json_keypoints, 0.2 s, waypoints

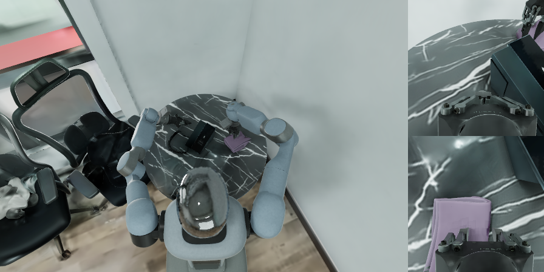R 592 -193 37, 3 -5 -100, 84 54 0, 42. L 684 73 60, 20 -74 -64, -96 -27 1, 0. Camera -113 -6 1377, 47 0 -88, -3 -100 -1
{"right": {"points": [587.9, -187.4, 156.3, 565.8, -209.6, 36.5, 617.9, -176.5, 36.6]}, "left": {"points": [660.1, 162.0, 137.2, 674.8, 70.6, 60.2, 694.1, 76.0, 60.1]}}

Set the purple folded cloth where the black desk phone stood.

{"right": {"points": [587.9, -187.1, 150.5, 567.6, -208.4, 30.7, 615.9, -177.6, 30.7]}, "left": {"points": [659.9, 161.8, 136.9, 674.6, 70.3, 59.9, 693.9, 75.7, 59.8]}}
